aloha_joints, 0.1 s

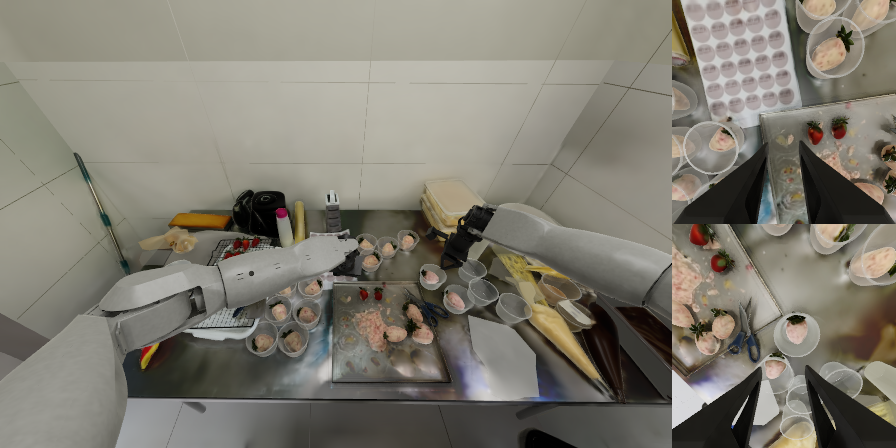R joints -73 -52 90 76 -28 -47 53, 675 -315 170, 9 15 -98, 86 -51 0, 51. L joints 65 30 -88 -84 125 33 -58, 662 28 125, 34 -6 -94, -15 -99 1, 36. Torso joints -176. Base. Camera 151 61 780, 77 1 -64, 1 -100 0
[1.138, 0.522, -1.539, -1.459, 2.173, 0.572, -1.016, 0.40, -1.276, -0.913, 1.578, 1.335, -0.484, -0.828, 0.928, 0.57, -0.176, 0.000, 0.000, 0.000]

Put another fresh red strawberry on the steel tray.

[1.153, 0.571, -1.554, -1.480, 2.187, 0.591, -0.995, 0.41, -1.276, -0.913, 1.578, 1.335, -0.484, -0.828, 0.928, 0.58, -0.176, 0.000, 0.000, 0.000]
